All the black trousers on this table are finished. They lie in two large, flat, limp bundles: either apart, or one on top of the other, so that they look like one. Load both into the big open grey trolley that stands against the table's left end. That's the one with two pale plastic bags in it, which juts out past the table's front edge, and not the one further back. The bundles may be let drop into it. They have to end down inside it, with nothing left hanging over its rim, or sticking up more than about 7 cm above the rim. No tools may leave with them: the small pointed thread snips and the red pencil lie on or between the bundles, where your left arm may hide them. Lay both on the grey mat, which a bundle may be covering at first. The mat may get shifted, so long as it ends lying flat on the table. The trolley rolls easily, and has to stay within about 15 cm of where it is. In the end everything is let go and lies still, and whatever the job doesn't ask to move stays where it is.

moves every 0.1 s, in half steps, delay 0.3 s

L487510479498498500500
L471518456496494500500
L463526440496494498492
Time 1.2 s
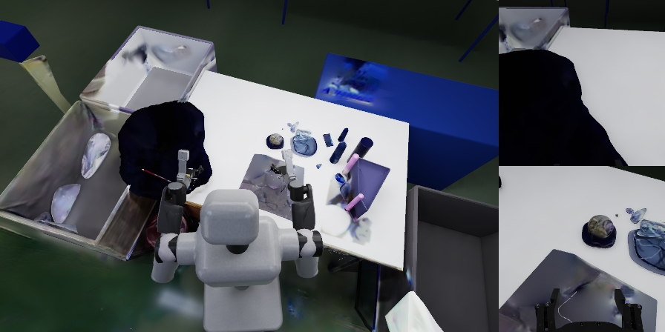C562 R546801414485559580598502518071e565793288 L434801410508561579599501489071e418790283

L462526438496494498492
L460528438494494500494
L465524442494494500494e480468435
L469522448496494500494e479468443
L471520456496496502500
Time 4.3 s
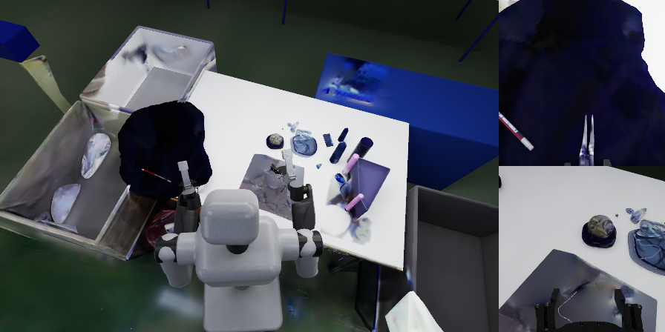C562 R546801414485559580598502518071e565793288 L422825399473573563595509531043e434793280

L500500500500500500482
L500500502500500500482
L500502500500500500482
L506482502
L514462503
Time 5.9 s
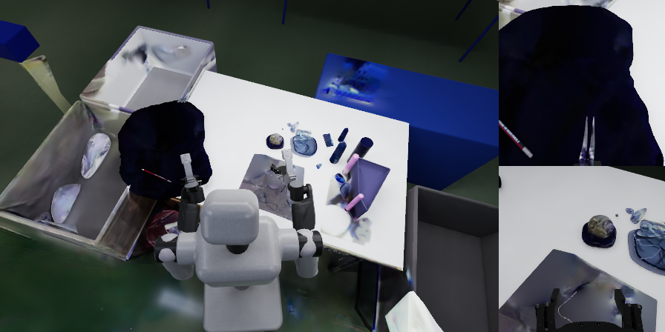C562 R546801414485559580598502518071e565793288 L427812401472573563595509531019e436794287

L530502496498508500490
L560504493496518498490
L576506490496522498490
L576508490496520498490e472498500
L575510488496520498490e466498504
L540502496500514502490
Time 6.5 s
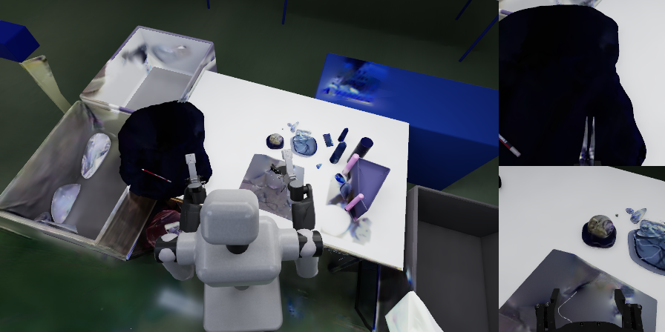C562 R546801414485559580598502518071e565793288 L435812400477574564597509524019e436794287

L544502496498514500490
L560504493498518498490
L578504492498522496490e487500515
L548504493498514498490e481498515
L542502496498512500490
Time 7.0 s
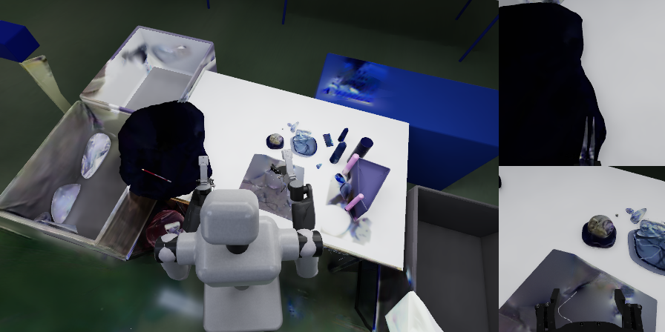C562 R546801414485559580598502518071e565793288 L450814398488576564599509508019e432794287

L558506495496516500490
L576508492496522498490
L548506495498514498490e483498521
L548506493498514500490e481498525
L556506495498516502490
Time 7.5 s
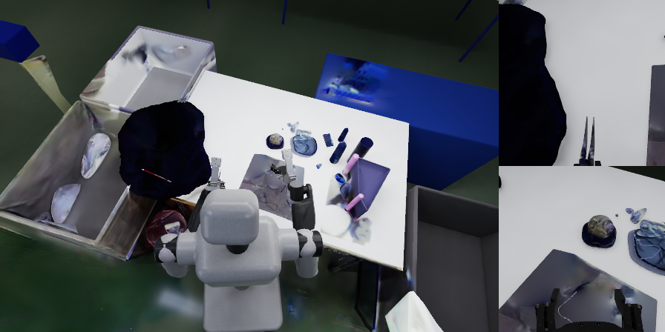C562 R546801414485559580598502518071e565793288 L466814396499578563600507493019e431794290

L574506492496522498490
L548504495496514498490
L546504495498512498490e490496529
L562508493498518498490e486494539
L568508492498522500490
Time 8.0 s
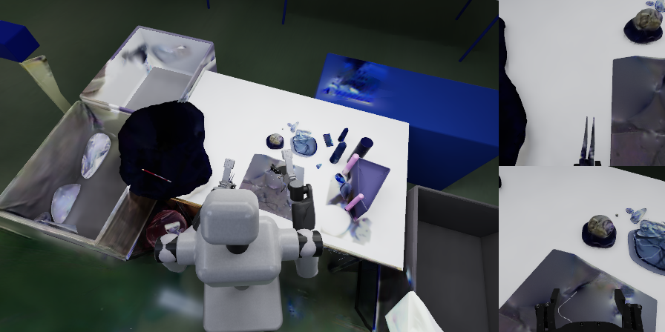C562 R546801414485559580598502518071e565793288 L481816394510579560597505478019e430793295

L544506496498514500490
L548504495496512500490
L562506493496516500490e495490548
L576506490496520498490e489486561
L538504502500514502490
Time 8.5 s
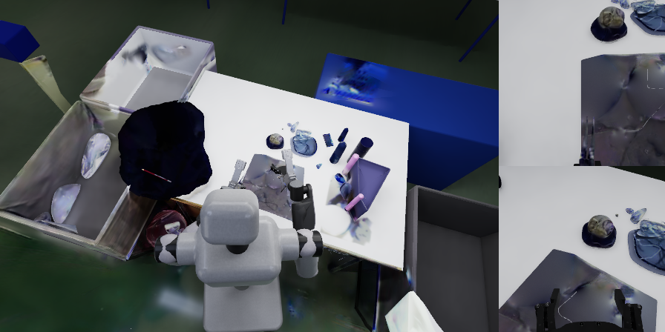C562 R546801414485559580598502518071e565793288 L494817392519580556594503465019e430793302

L540512500500512500490
L556522495498514498490
L568528490496518498490e497482556
L540516496498510500490e487480553
L518534505
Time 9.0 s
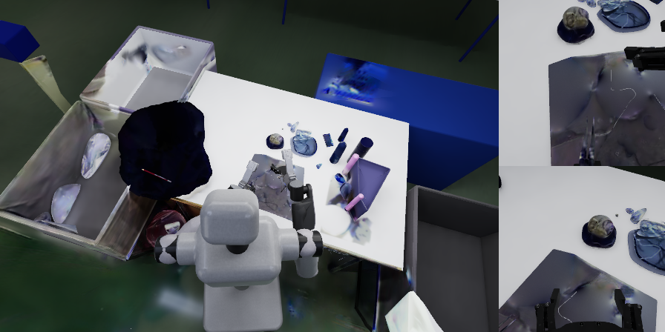C562 R546801414485559580598502518071e565793288 L509819390527581551588501452019e430791312

L518556503502502502490
L522568495
L512558497e493490520
L508552500e495490518
L500542504
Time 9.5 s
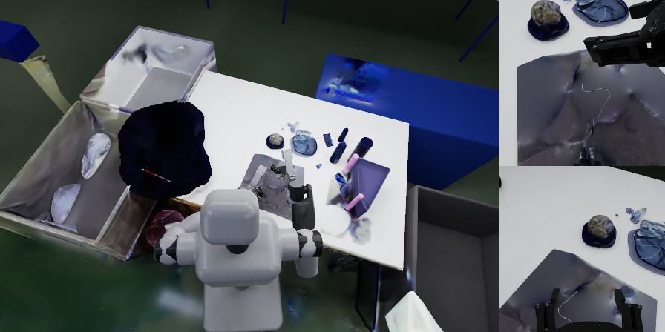C562 R546801414485559580598502518071e565793288 L519828389532582548584499446019e429788320

L498536502
L496520502498500500514
L496508500498500500513
L496502502500500500511
L496502502
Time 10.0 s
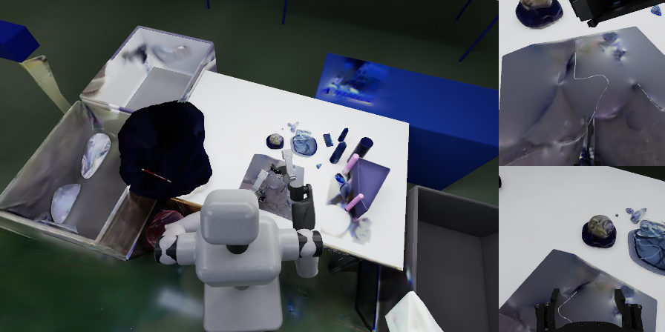C562 R546801414485559580598502518071e565793288 L521838388532582548584499445019e429786322

L498502502
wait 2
L494472500
L490444497
L480412499502496500500
L470400496502494498500
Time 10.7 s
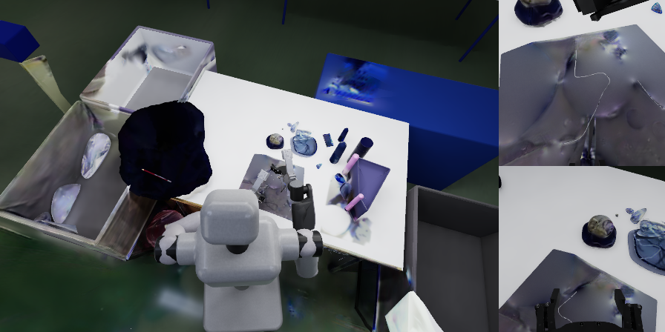C562 R546801414485559580598502518071e565793288 L521838388532582547584499445030e428786322

L446410505506490496500
L421428512508484496500e449494485
L413460513508482498500e439488487
L423474516508482498500
L427486514506482498500
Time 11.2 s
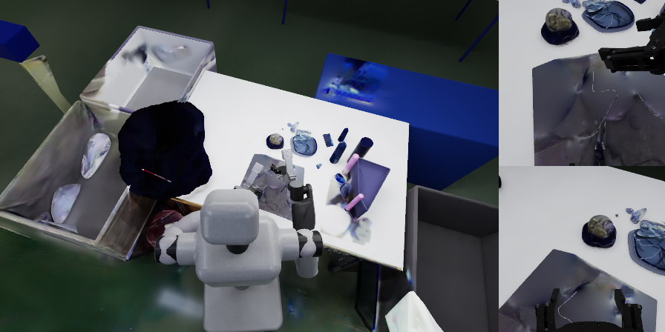C562 R546801414485559580598502518071e565793288 L511818388529581551587500450030e425787319

L454494507504490498500
L452494507504490500500
L440492509504486498500
L425490514506482498500
L454494507504490500500
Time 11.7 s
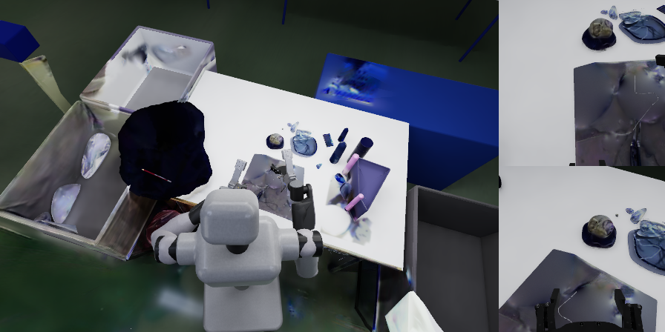C562 R546801414485559580598502518071e565793288 L495813392524577559592501462030e414785315

L454494505504490500500
L440492507506486498500
L424492510506482498500
L452496505502490500500
L452494503502488500500e492502466
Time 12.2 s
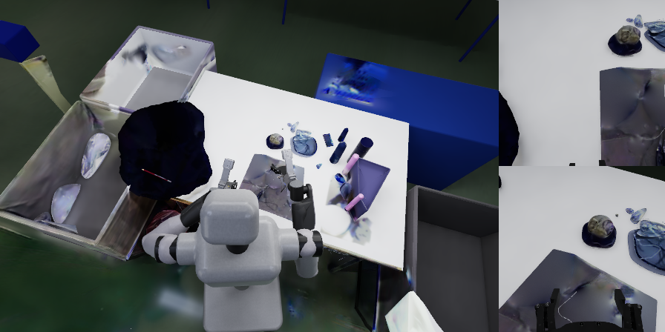C562 R546801414485559580598502518071e565793288 L481810395518574565596501473030e406783310

L440492503504484498500e490502457
L428494502504480498500
L452498501502488500500
L452498499502488500500
L438494497504482498500
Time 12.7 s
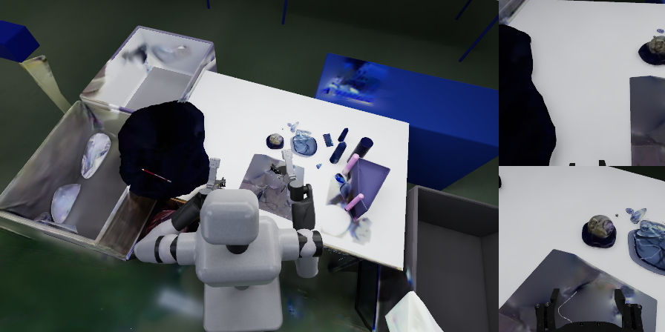C562 R546801414485559580598502518071e565793288 L466808397509571570599500486030e400781303

L424494498504478500500e487496455
L452498497502488502500e502504466
L454500493502486500506
L440498493502482498506
L423496492502478500500
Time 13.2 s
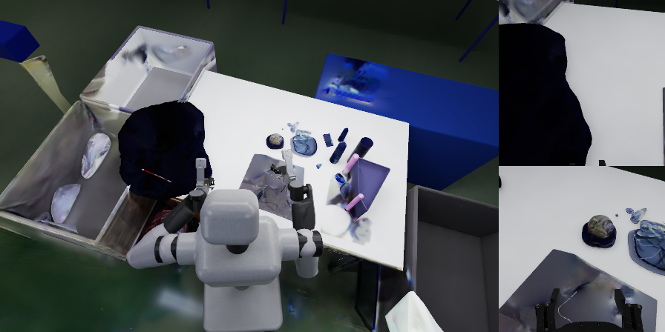C562 R546801414485559580598502518071e565793288 L451807397499569573600501500030e396779295

L452498495502486502500e502502472
L453500491502484500505e510506467
L441502487502480498505
L425498486502476500500
L453498491500484502500e511504475
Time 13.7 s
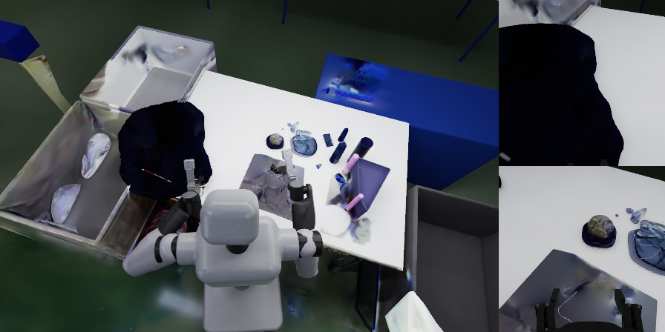C562 R546801414485559580598502518071e565793288 L437806396489567573599500514036e395778289

L453500489500484500505e519510473
L441502485500480498505
L425500482502476500500
L429500484502476502500
L437500485500478502500e529514474
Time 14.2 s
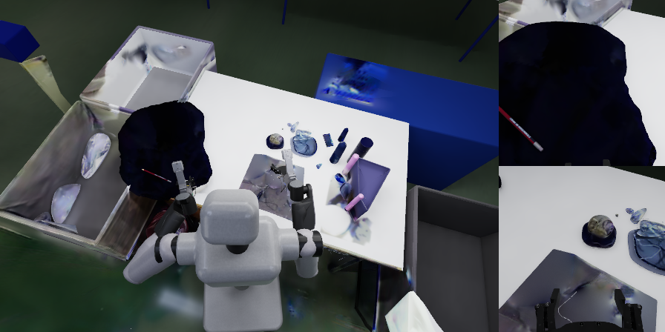C562 R546801414485559580598502518071e565793288 L423806394477566571595500531043e397779282

L447502487500482500500e537520476
L459504488500484498500
L467504490500490500500
L473504491500492500506
L478504493500492500506e529516488
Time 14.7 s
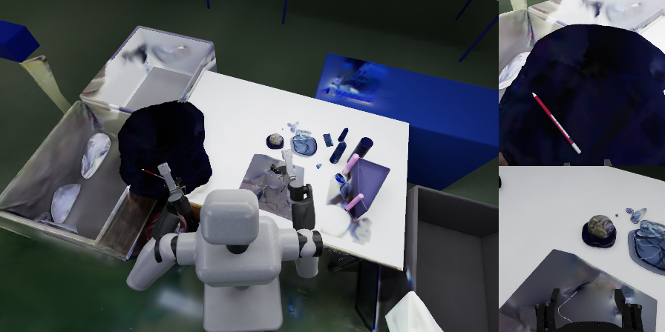C562 R546801414485559580598502518071e565793288 L408805391464565567588499547044e400780276

L480502495498492500500e537520490
L486506493498494498500
L482502495500494500500
L484502495e526512493
L484502495500494500500e532516492
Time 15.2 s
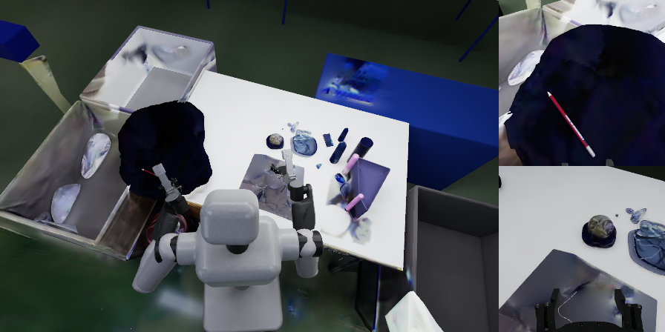C562 R546801414485559580598502518071e565793288 L402805390460565565585499553049e405783274

L492506494
L496504496
L498502498
L498502498
hold
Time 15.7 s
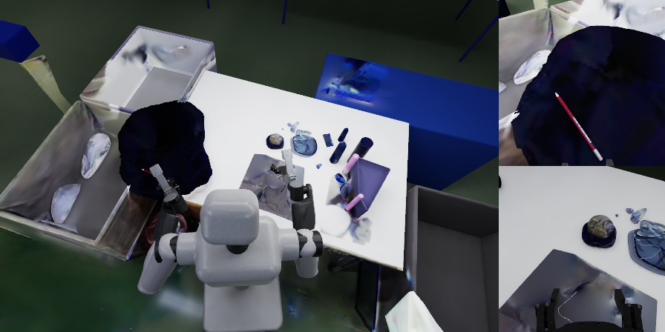C562 R546801414485559580598502518071e565793288 L399805389458564564583499556049e409785274

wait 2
L483510515500490500496
L470520530498482498500
L465526546500476496491
L461528552502472496493e568536576
L472520540500480496495e571530558
L478524539500480492492
L463524546502472496493
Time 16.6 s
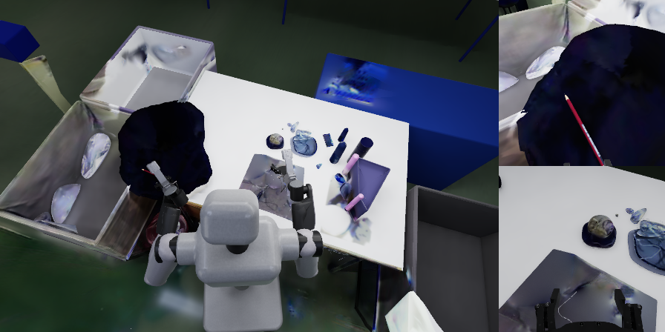C562 R546801414485559580598502518071e565793288 L392809395449565557574500567043e414788282

L472520538502480496500e545508560
L482518529500488498500e542506542
L483524523500488496500
L483522521500492498500
L487518517
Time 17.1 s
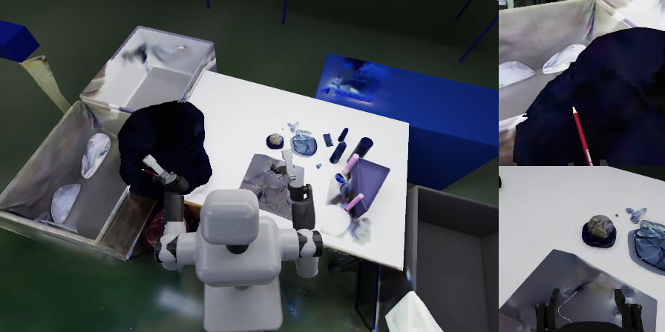C562 R546801414485559580598502518071e565793288 L385815404442567546561498579034e426793297

L489520511502498500500e513500509
L488520509e514502507
L494514506500498498466
L498504504500500498467
L502502502500500498479
